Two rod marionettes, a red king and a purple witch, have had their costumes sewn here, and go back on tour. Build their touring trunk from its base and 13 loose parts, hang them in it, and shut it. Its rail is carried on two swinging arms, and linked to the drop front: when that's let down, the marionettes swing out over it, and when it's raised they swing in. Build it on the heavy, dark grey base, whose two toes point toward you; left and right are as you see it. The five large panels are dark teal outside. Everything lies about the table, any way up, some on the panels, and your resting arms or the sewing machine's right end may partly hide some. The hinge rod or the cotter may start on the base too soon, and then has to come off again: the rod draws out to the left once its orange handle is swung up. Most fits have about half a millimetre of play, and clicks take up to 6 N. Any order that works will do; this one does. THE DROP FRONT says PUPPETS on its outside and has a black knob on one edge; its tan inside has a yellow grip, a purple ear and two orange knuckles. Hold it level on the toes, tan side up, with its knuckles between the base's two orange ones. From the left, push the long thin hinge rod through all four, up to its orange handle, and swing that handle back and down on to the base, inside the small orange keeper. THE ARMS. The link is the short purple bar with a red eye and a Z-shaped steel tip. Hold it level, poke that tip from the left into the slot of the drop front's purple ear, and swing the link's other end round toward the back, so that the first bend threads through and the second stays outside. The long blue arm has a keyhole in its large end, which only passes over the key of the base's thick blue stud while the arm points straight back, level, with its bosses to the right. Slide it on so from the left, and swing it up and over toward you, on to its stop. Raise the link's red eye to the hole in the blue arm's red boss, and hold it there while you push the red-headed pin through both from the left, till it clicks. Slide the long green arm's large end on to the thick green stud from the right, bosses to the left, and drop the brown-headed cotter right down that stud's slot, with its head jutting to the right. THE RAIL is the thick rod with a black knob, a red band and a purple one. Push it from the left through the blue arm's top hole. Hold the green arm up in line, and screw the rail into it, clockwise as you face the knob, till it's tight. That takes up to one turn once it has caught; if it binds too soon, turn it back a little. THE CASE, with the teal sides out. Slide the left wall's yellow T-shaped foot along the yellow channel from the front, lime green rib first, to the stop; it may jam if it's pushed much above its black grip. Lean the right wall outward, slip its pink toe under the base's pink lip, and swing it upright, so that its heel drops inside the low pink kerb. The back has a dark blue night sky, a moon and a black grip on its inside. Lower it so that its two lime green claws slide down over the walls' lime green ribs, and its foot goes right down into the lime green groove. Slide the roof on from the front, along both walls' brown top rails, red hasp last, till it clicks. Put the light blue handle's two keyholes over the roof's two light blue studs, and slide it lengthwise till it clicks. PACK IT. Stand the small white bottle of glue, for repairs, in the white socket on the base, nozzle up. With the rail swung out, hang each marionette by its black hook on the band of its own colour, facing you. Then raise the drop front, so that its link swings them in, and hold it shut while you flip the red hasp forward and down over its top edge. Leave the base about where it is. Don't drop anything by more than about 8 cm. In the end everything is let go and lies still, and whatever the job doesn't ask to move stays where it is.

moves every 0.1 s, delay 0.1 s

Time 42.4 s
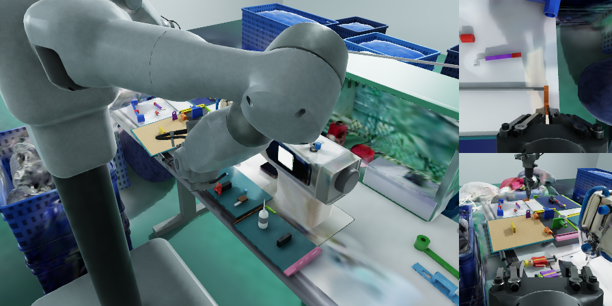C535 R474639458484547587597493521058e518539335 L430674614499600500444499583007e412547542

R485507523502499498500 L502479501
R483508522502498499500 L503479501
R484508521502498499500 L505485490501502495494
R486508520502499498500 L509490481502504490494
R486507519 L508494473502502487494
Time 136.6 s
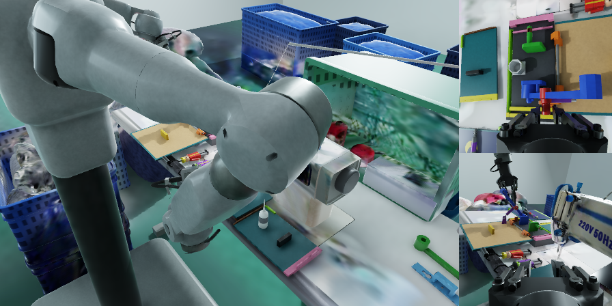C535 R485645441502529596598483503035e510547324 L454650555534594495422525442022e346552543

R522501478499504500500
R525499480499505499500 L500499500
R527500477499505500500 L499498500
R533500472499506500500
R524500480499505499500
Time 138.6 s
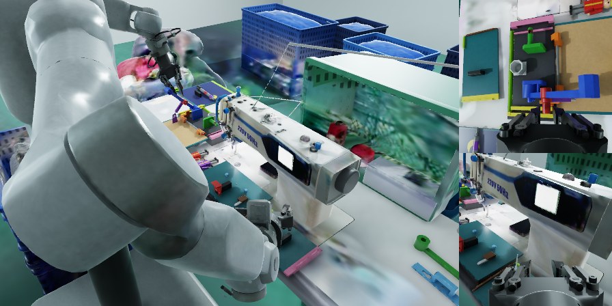C535 R533648404529543586596481477035e476541297 L453648555534594495422525442022e345552542

R524502486497505499500
R523502487497505499500 L500499500
R529504484497506500500 L499499500
R534506480496507500500e498507499 L499498500
R521503489498504499500e496507499
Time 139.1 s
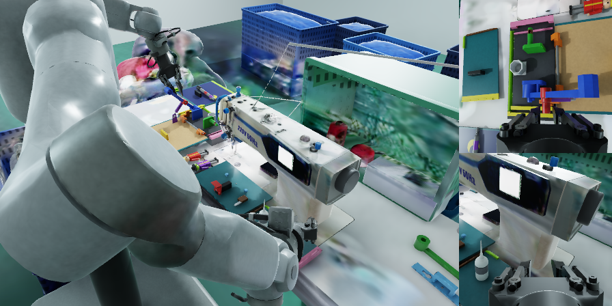C535 R547651396538548579593479468035e474542296 L453648555534594495422525442022e345552542

R522501489499505499500
R527505484497506501500 L500499500
R533506482496507500500
R533504484497507500500 L499498500
R533506484497507501500
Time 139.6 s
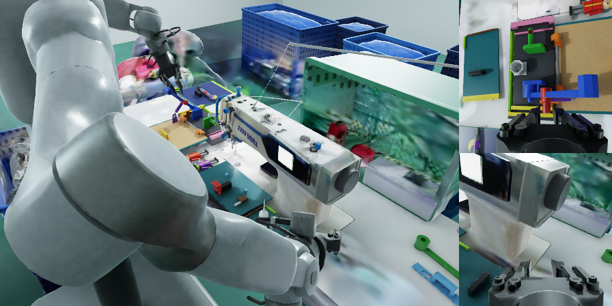C535 R560653389545552573589478460035e475544297 L453648555534594495422525442022e345551542

R529506485497506501500
R530506486497506501500 L500499500
R532507485497507501500 L500498500
R528505487498506500500
R528505488498506501500e512503507 L500498500
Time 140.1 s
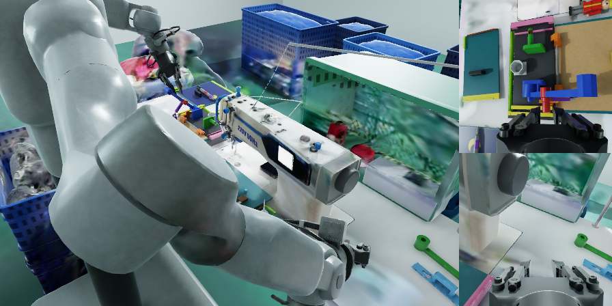C535 R575656381553556564584478451035e482544300 L453647555534594495422525442022e344551542

R531507486498508502500e515502509 L499499500
R527503490499506501500 L499499501
R526503491499506501500 L499499500
R531505487498508502500 L500498500
R523504491498505502500
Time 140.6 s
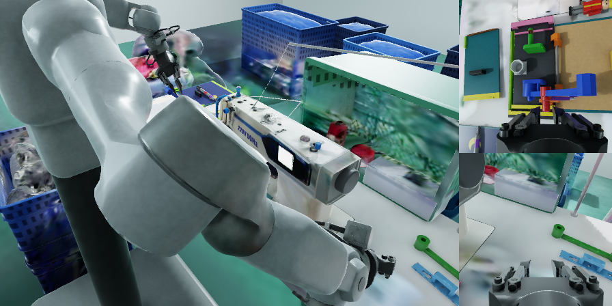C535 R588659375558559556578480440035e489544304 L452646555534594495422525442022e344551542

R524503493499505502500 L500499500
R529506489499508503500 L499499500
R534505488499508503500 L499498500
R533505491499508503500 L499498500
R530506490499508503500 L500498500
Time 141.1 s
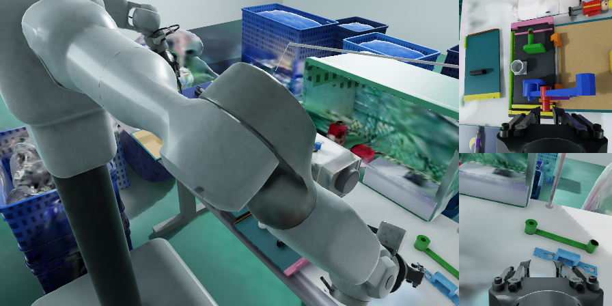C535 R603661369563562547569483430035e501541313 L452646555534594495422525442022e343551542

R528506492499508503500 L499498500
R527505492500509503500 L499498500
R527503494500509503500 L499498500
R525503495500508503500 L500498500
R524503496501509503500 L500497500
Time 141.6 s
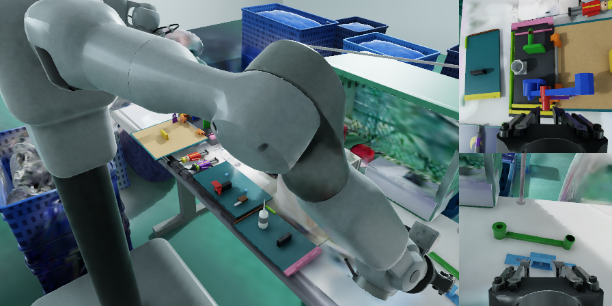C535 R617663364566565537557487419035e511540324 L452645555534594495422525442022e343550542

R522503496501509503500 L499498500
R521502497501509503500 L499498500
R520501496502509503500 L499498500
R519501497502509502500 L500498500
R517501497501510502500 L500498500
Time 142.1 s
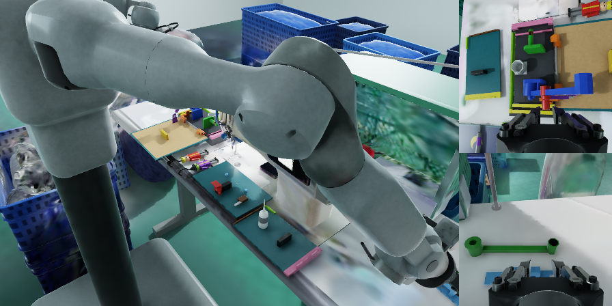C535 R627664362568568527543493410035e516541331 L452644555534594495422525442022e342550542

R514501498501509502500 L499498500
R509500501501505501500
R507500499501505501500
R507501498501507501500 L500499500
R508500500501506500500 L500498500
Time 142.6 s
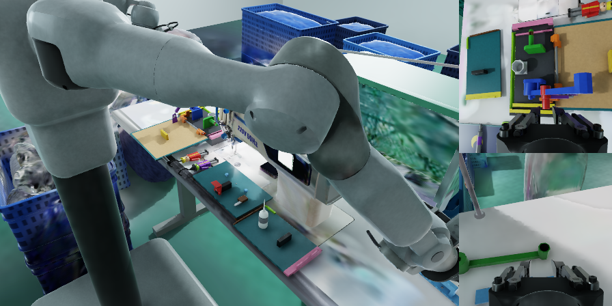C535 R633664360569569519531496405035e518542335 L451643555534594495422525442022e342550541

R506501501502505501500
R505501499502506501500 L499499500
R506500498501507501500 L499499500
R505500500501509501500 L499498500
R505500500502511501500 L500498500
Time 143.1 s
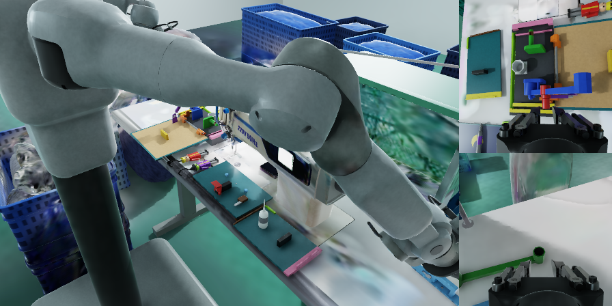C535 R636664359570570513519499402035e519543338 L451643555534594495422525442022e342550541

R503500502502506501500
R501501503
hold
hold
hold
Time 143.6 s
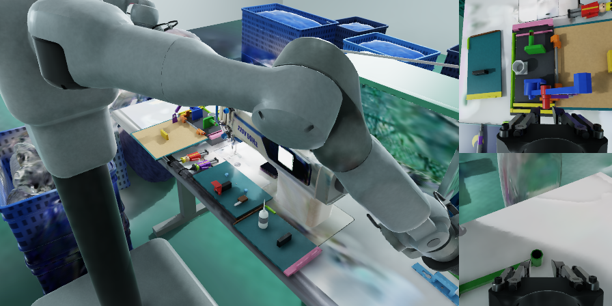C535 R637664360570570509512501401035e520544340 L451642555534594495422525442022e342550541

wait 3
R505507503
R510513505501500500500
R510515507501499501500
R508513504
R508509501
R506508500
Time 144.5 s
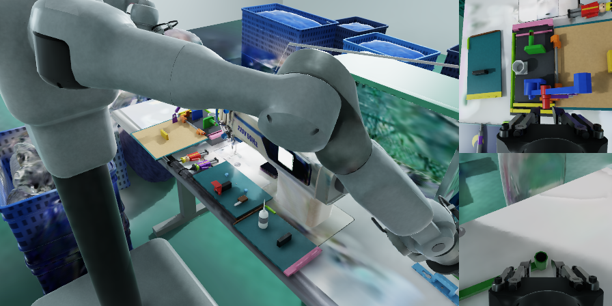C535 R641669362570571510512503401035e523549346 L451642555534594495422525442022e342550541

R505506501
R504505501
R504504501
R504505500
R504505500
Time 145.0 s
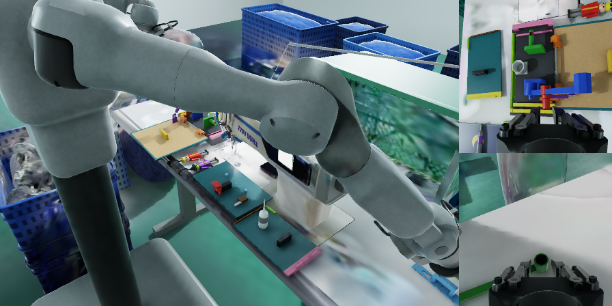C535 R644671362570571510512502401035e523553349 L451642555534594495422525442022e342550541

R503504500
R502502501
hold
hold
hold
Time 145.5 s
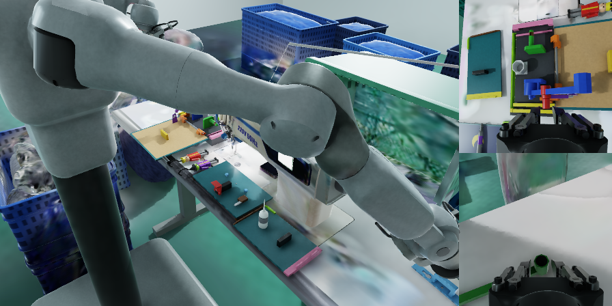C535 R645673362570571510512502401035e524555351 L451642555534594495422525442022e342550541

hold
R500500500500500500466
R500500500500500500466
R500500500500500500476
R500500500500500500478
R500500500500500500478
R500500500500500500478
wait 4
R500490500
R500480500
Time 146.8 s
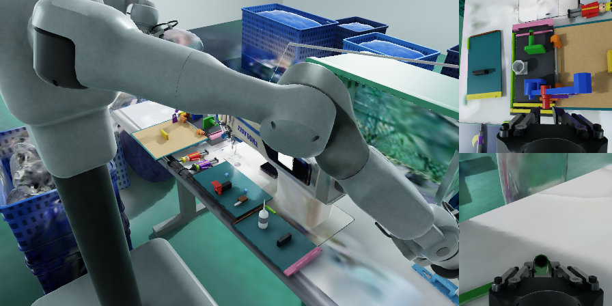C535 R645672362570571510512502401023e523554350 L451642555534594495422525442022e342550541

R498470496
R496467493
R495466492
R495466493
R497478495
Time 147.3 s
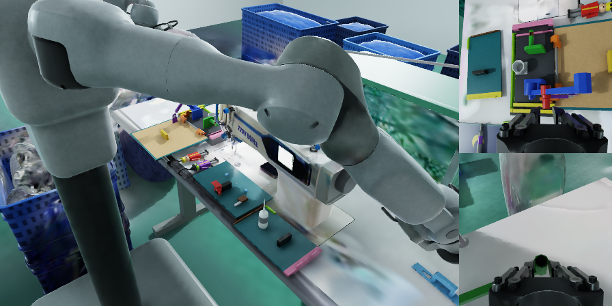C535 R643659361569571510513502401023e522544342 L451642555534594495422525442022e342550541

R499491498
R498499498
R499500498
R499500498
R499501498
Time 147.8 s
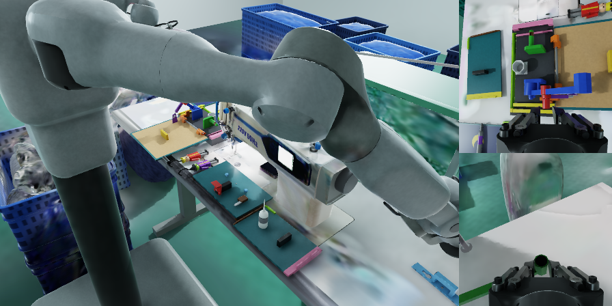C535 R642655361570571511512503401023e520541338 L451642555534594495422525442022e342550541

hold
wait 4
R486497497502496499490 L501492498501502503500
R472495493504493499490 L502484496501505505500
R463495486506493499490 L508478496502506505500
R476495489505496499490 L506486498502504503500
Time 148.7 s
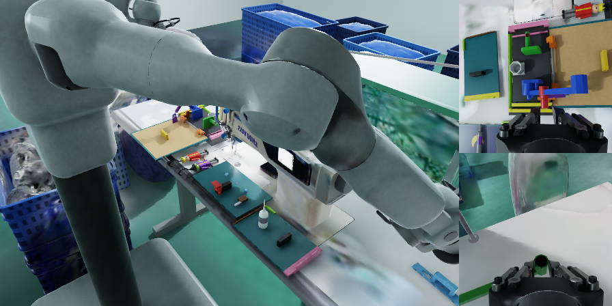C535 R635654360569570517520504402023e515540331 L451639554528596495419521445022e344549542

R475494494505496500490 L506486497501504503500
R470491499505493500490 L503485495501506505500
R463491497506492500490 L507480495502507505500
R476493494505496499490 L506487498501504503500
R477492499505496500490 L505488497501504503500
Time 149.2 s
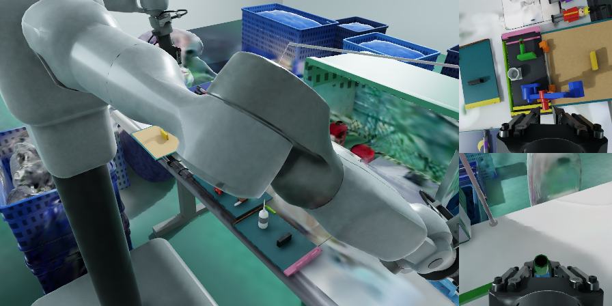C535 R621652357567568530531511406023e501541313 L453631552520598494413515453022e350548544

R471489505505493500490 L502486495501506505500
R466486504506493500490 L505482494502507505500
R478490500504496499490 L505488497502504503500
R479489503504496499490 L504489496501505502500
R472488509504493500490 L501488493501507504500
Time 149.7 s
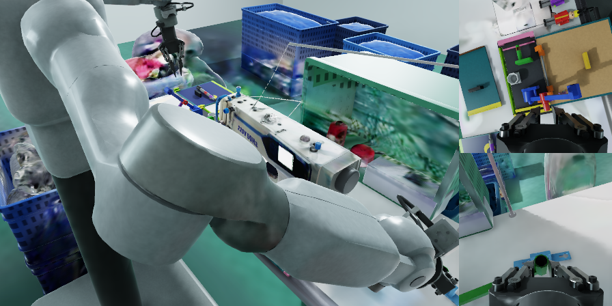C535 R607648358563566541541516410023e485546302 L454624549513599495409510461022e355547546

R465487509505493501490 L503485491501508504500e514486504
R477492503503496500490 L503490494501505502500e510484503
R478491506503496500490 L501492494501505502500
R472489512504493501490 L500492490501507503500
R467487514504492501490 L501489487501509503500
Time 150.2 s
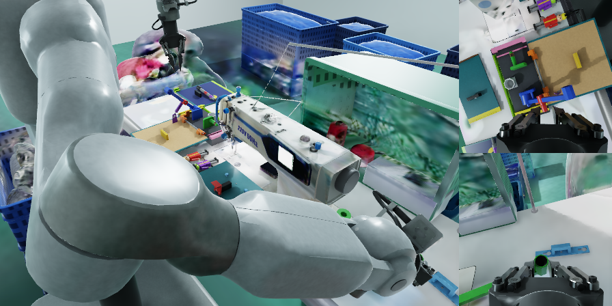C535 R594643363557564552551521417023e473550296 L454618546507600495405506470022e359542547

R479492506502496500490 L501493491500506502500e508485501
R478492509502495500490 L501494492500506502500e506482501
R473490514503493501490 L500493490501508502500
R468488516504492501490 L500491487501509502500
R479492509502495501490 L500495490500506501500
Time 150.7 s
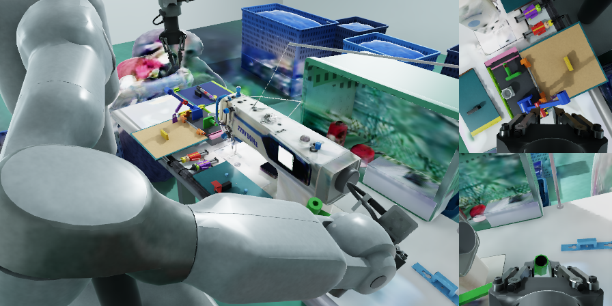C535 R580638369550561561561526425023e464550294 L454614541503600495402502482022e362536548

R479492511502496501490 L500496489500506500500e502485499
R475490517502494500490e484504497 L499496486499508500500e501481499
R469488521503492501490e482504497 L498495485500509500500
R481491513503495500490 L499498491500506500500
R482490514502495500490 L499499489500506499500
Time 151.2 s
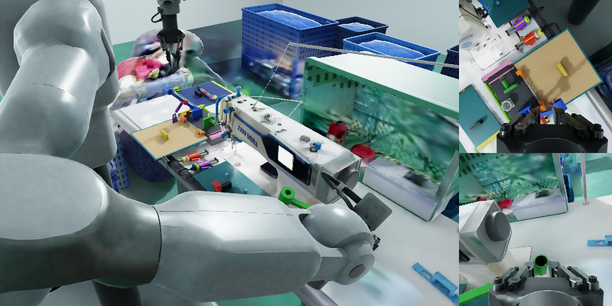C535 R568634376542560568568529432023e457550292 L454611535502600494400502494022e363531548

R476491518502494501490 L498500486499507498500e498487498
R471488523503493501490 L498500484499509498500e496485498
R481493514502495500490 L497500491500506499500
R481493515502495500490 L498501489499505499500
R477492520502494501490 L498502487498507498500
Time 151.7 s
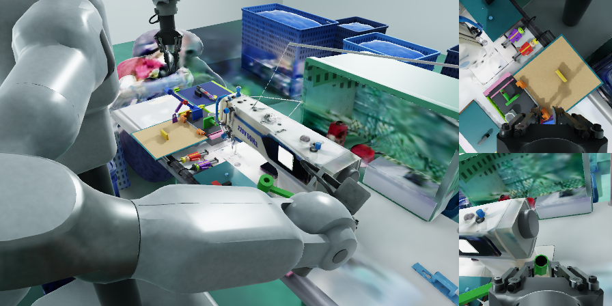C535 R557630384535557574574532440023e453550291 L453611529504600492400504505022e361528547

R472489526503492501490 L498502484498508497500e493493498
R481493517502495500490 L498502489499505498500e495490498
R482494517501495500490 L497502490499505498500
R478493521502494500490 L497503487498507496500
R473491527502493501490 L497504485498507496500
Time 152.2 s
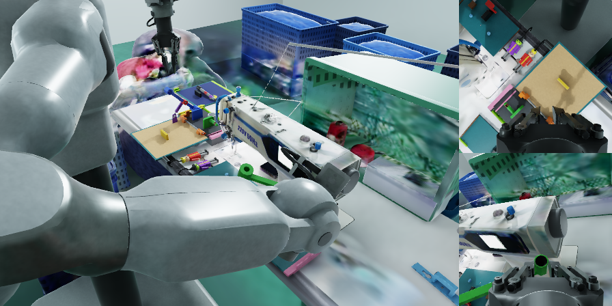C535 R546626394527555579579534449023e451549291 L453611522508599489402510516022e359526546

R482494517502495501490 L497503490499505498500e495496498
R482495518502495500490e499504500 L498504490498505497500e494496498
R480495523502494500490 L498504488498506496500
R474492529502493500490 L496506485498507495500
R475493529502492500490 L497506485498507495500
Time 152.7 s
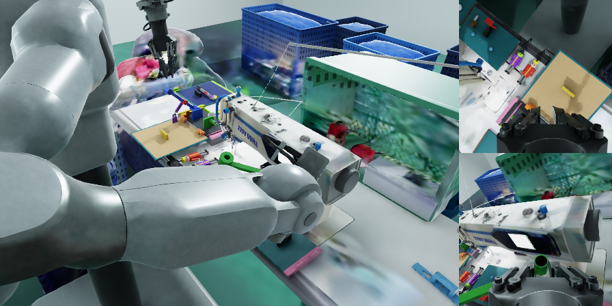C535 R536623405519552583583536458023e451550291 L452612516514598485405517525022e354527545

R474494530502492500490 L496507484497507495500
R477494528502493500490 L496507485497507495500
R477494529502493500490 L496507485496507495500
R477495530503493499490 L496507484496507494500
R478496528502494499490e510506502 L496507487497506495500
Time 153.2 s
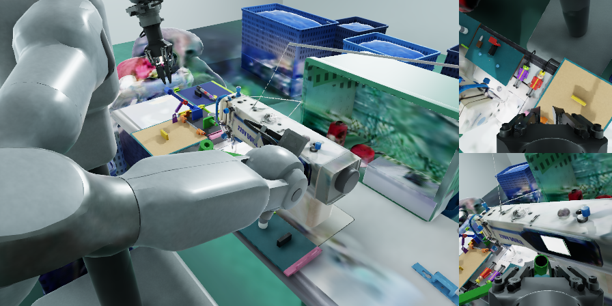C535 R524621418509549586588537469023e455550292 L451614509522595478411529536022e347530544

R478497527502494500490e512506503 L496508486497506495500
R478495530503493499490 L497508485497507494500
R481497526502494499490 L496507486497506495500
R480498526501494499490 L496507486496506495500
R479498529502493499490 L497507485496507494500
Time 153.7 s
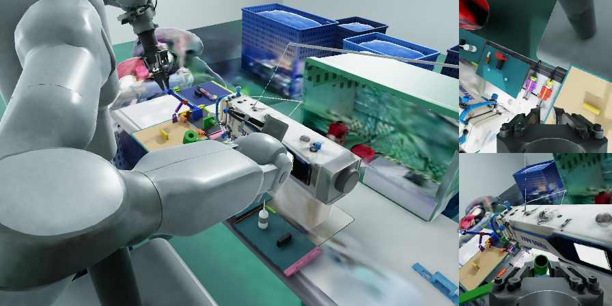C535 R515619429502547588591536478023e461551293 L450617503528592472418538543022e341534542

R482498524502494499490 L496507488497505495500
R482499524501495499490 L496506487496505495500
R479499528502494499490 L497507485495507493500
R482498522502494499490 L497507489496505495500
R483501521501495499490e523499509 L496507489496505495500
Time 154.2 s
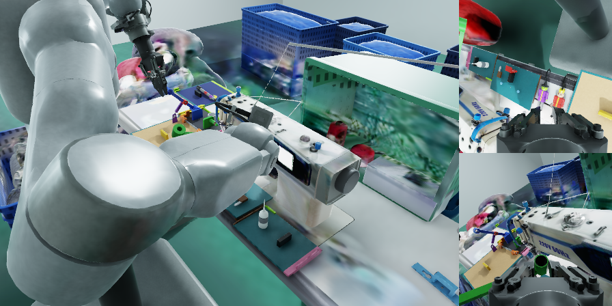C535 R506619442495544590593535488023e473549297 L450619497536585462429551549022e335538538

R481501526501495498490e531496513 L497506486496507493500
R476500530502493497490 L495508484494508492500
R476501529502493497490 L496508483494508492500
R477504527501494498490 L496508486494508493500
R477505526500494498490 L497507486494508493500
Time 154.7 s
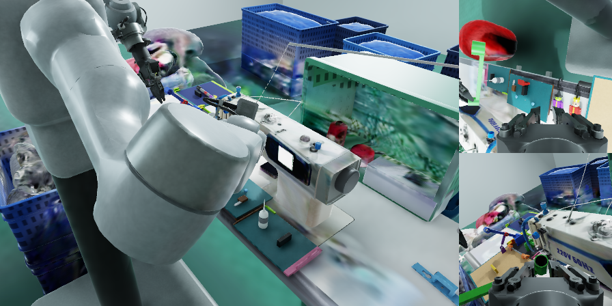C535 R499619453491541591595531495023e487546303 L450621490541577452443563552022e331540536

R477506524500494497490 L497508488494507493500
R477506522500494497490 L496508488494508493500
R477507520500494498490 L496507489494508493500
R479507519500495497490 L497506489493508494500
R481507518500496497490 L497506489493508495500
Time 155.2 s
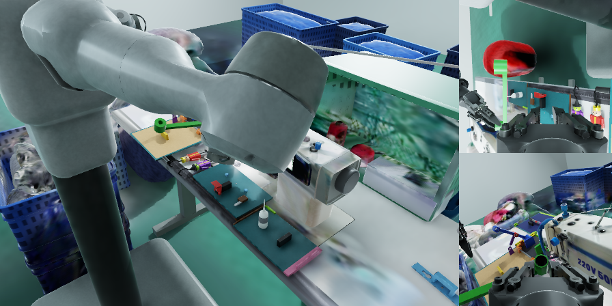C535 R490620465487540591597526503023e507537320 L449622484544565438462576553022e331541536

R482506517500496497490 L497506490494508496500
R483505516501496498490 L497505491494508497500
R484504515501496498490 L498505491494509497500
R487506513500497497490 L498505493494509498500
R489505511500498497490 L498505494494508499500
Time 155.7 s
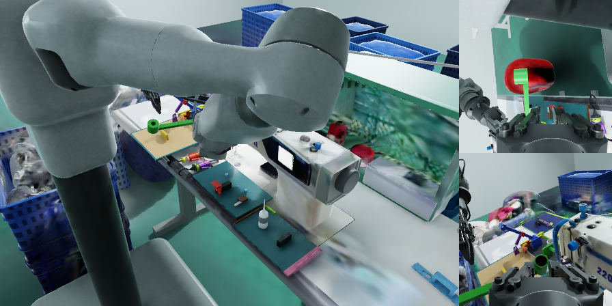C535 R483623473485539591598521508023e518536336 L449623478539552424479585547022e339541541

R492503507 L498505497497505500500
R493502506 L498504497497505501500
R495501507501499499490 L498502495496506501500
R495501506 L499503498497506501500
R496502505501500498490 L499503499497506502500
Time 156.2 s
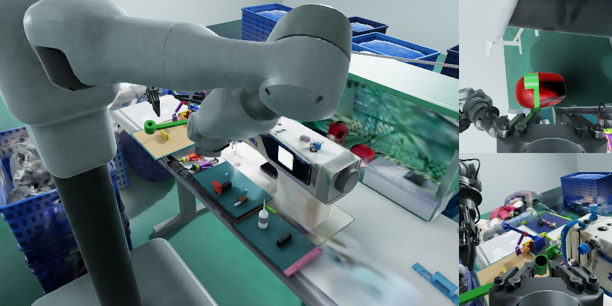C535 R480624477484539591598518509023e522536342 L448623475531546416484589543022e349540544

R497502505 L499503498497506503500
R494502505 L498503499497506503500
R495501505500500499490 L498502499496508504500e542482507
R495501505 L498503499495510505500e554479506
R495500503 L499504502498507503500
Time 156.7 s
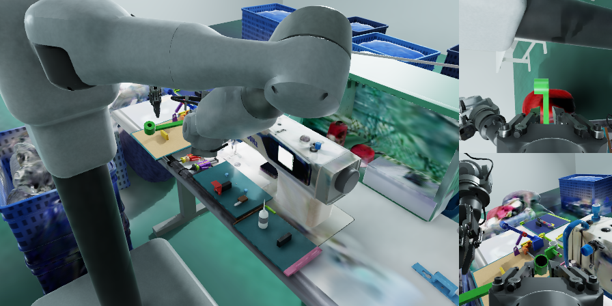C535 R479625479487539591598515508023e523537346 L448623473518539410485592537022e363535548

R497499502 L499505504
R499499501 L499502502
hold
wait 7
L502504491
L503507483499501500500
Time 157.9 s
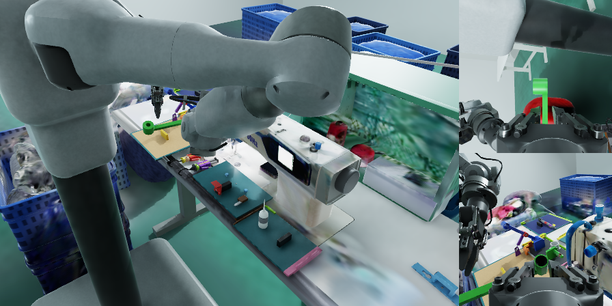C535 R478625479486539591598515508023e524538347 L448624474514539409485592537022e371532549

L501506482e524495500
L501505485e525490499
L500505488
L499504489
L500503491e518491498
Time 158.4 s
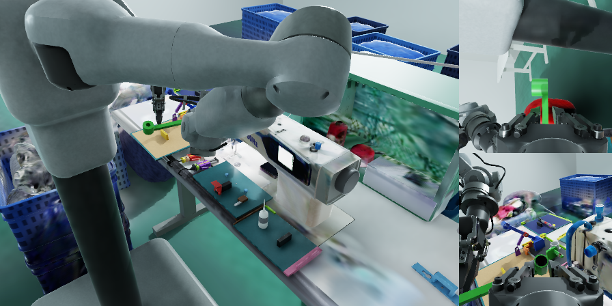C535 R478625479486539591598515508023e524538347 L449627467513538409485592537022e380530549

L500503491e523488497
L499502493
L499501496
L500501495
L500502494e518491496
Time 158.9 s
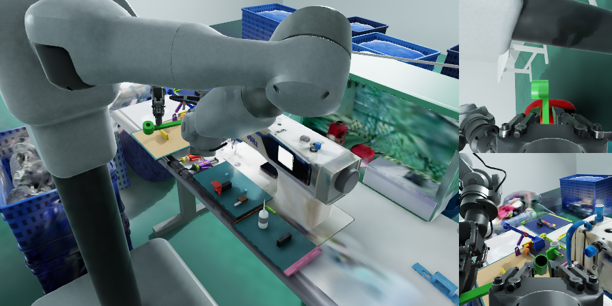C535 R478625479486539591598515508023e524538347 L450628464513538409485592536022e387527548

L500502494e521490495
L498502497
hold
hold
hold
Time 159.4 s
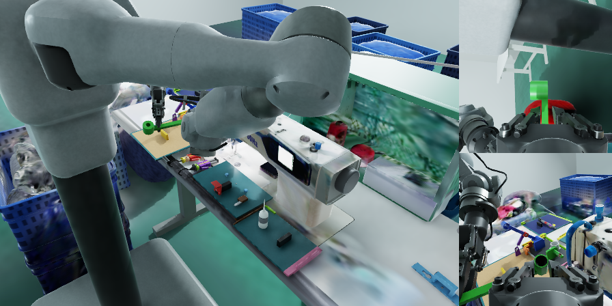C535 R478625479486539591598515508023e524538347 L450629463513538409485592537022e392525547

L500499499500500500479
L500499499500500500479
L500500499500500500487
L500500500500500500491
L500500500500500500491
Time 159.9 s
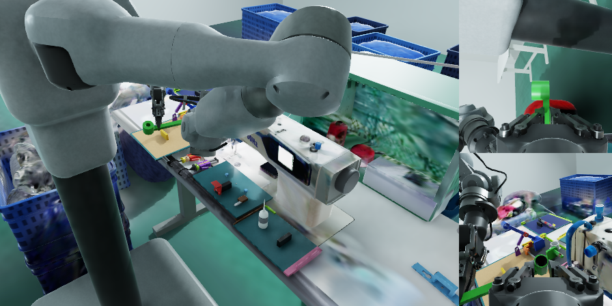C535 R478625479486539591598515508024e524538347 L450628463513538408485592536010e392525547

L500500500500500500491
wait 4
R500500500501500499514
R500500500501500499513
R499500500500500500511
hold
hold
hold
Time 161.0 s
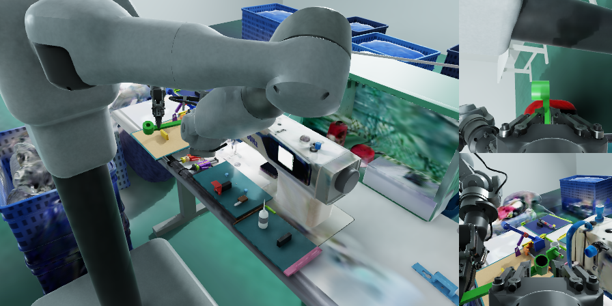C535 R478625479486538591598515509035e524538347 L450628463513538408485592536010e392525547

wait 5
R501498494
R502496489
R503496488
R503496490
R502497492
R502497493
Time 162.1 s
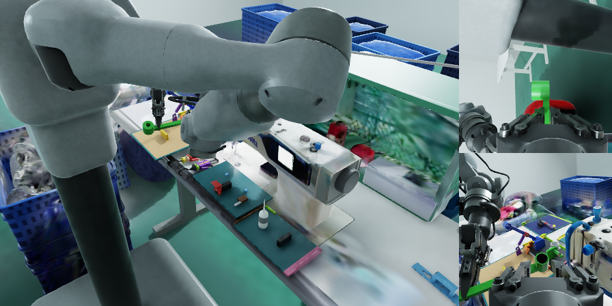C535 R478623476486538591599515509035e521537341 L450628463513538408485592536010e392525547

R502498493
R502498493
R502498494
R502498495
R501499497
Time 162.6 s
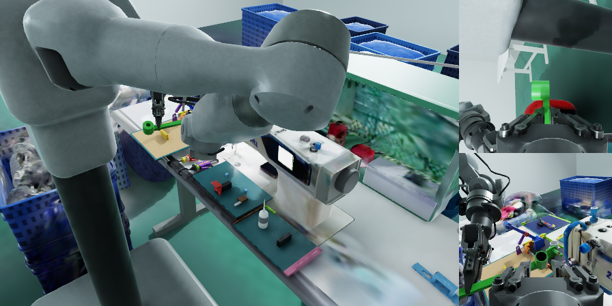C535 R479622473486538591599515509035e519536337 L450628463513538408485592536010e392525547

hold
hold
hold
R501498494 L501502506501496508491
R501496489 L502505513501492515491
R503496487 L504506516502491516491
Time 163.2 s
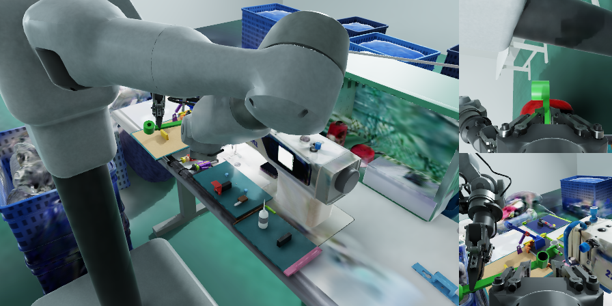C535 R478622471486538591598515509035e517536334 L450629464514539409477591536010e393523546

R504498487 L506507517503491516491e524478489
R503505486502501498500 L508507517503490516491e532474486
R503512485503502496500 L508508518504490516491
R502519484501502496500 L508509517504489516491
R501521483501502497500 L510507516504488515491
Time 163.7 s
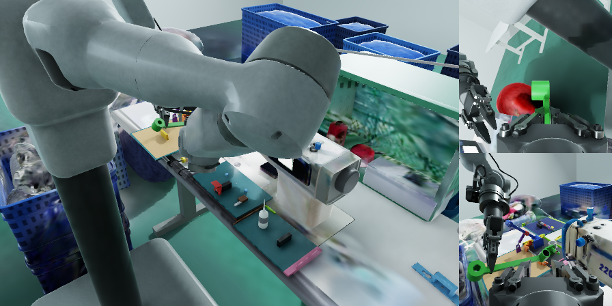C535 R479623465488536593599510509035e512538326 L454633472518547414445578531010e403515541

R501519484501502497500 L510508515504488514491e530480481
R500521483501502497500 L509507515504488514491e531481479
R500518485501501496500 L508507514504488514491
R500520485501501496500 L508507515504487514491
R500517486501501497500 L507507513503486513491
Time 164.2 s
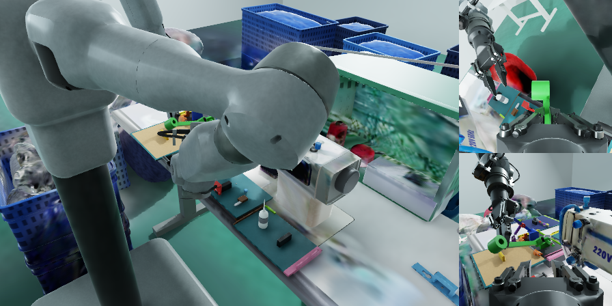C535 R479630458493533594600502507035e512541326 L460636479524557422422559519010e414507534

R498519485500501497500e500510501 L506507513503486512491e501492495
R499517486501501496500 L505506512503485512491e493493501
R500516486502502497500 L509503511502484511491
R500517487501501497500 L508504511502485510491
R499517488501501496500 L505506512503485510491e493494501
